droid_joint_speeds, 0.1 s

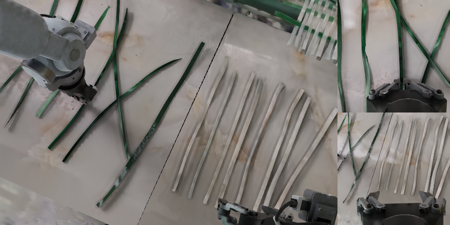R joints -2 13 -63 140 120 -22 43, 282 -128 157, 29 34 -90, 23 -93 -28, 89. L joints -44 -58 131 -97 -149 19 -21, 389 269 11, 0 0 -100, -12 -99 0, 8. Camera 173 -28 956, 27 11 -96, 37 -93 0

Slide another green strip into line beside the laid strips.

[0.00, 0.00, 0.00, 0.00, 0.00, 0.00, 0.00, 0.01, 0.00, -0.01, -0.01, 0.00, -0.01, 0.00, -0.01, 0.76]
